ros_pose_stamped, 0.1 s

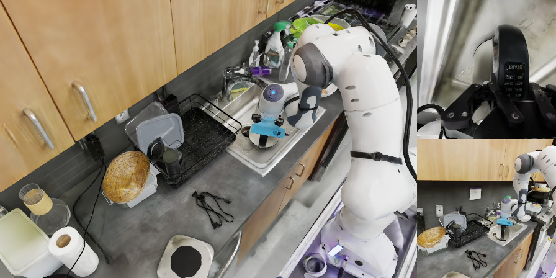R 489 -332 51, 17 -37 -91, 90 43 0, 41. Camera 86 558 1052, 42 -50 -76, -76 -64 0
pose: {position: {x: 0.4888, y: -0.3319, z: 0.0511}, orientation: {x: 0.522, y: 0.827, z: -0.112, w: 0.174}}
gripper: {position: 0.0414}

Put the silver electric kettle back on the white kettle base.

pose: {position: {x: 0.4868, y: -0.3309, z: 0.0512}, orientation: {x: 0.523, y: 0.827, z: -0.114, w: 0.171}}
gripper: {position: 0.0096}
